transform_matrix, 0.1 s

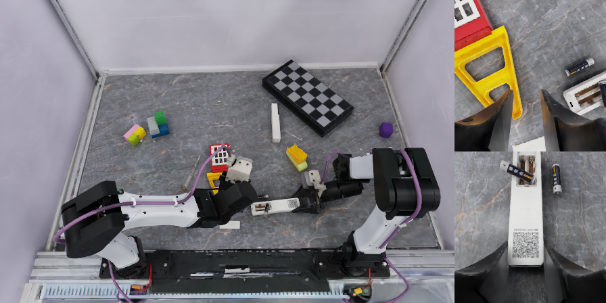R 180 -162 18, -10 93 -36, 99 10 0, 36. L 201 15 70, 73 -25 -63, -34 -94 -2, 29. Camera -164 13 955, 49 3 -87, 0 -100 -3
right matrix: -0.033 0.995 -0.096 0.180 0.363 0.101 0.926 -0.162 0.931 -0.004 -0.365 0.018; gripper: 0.036
left matrix: 0.589 -0.342 0.732 0.201 -0.230 -0.940 -0.254 0.015 0.775 -0.019 -0.632 0.070; gripper: 0.029

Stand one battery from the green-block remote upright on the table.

right matrix: -0.031 0.994 -0.103 0.180 0.385 0.107 0.917 -0.164 0.922 -0.012 -0.386 0.016; gripper: 0.009
left matrix: 0.595 -0.283 0.752 0.187 -0.195 -0.959 -0.207 -0.008 0.780 -0.024 -0.625 0.073; gripper: 0.030
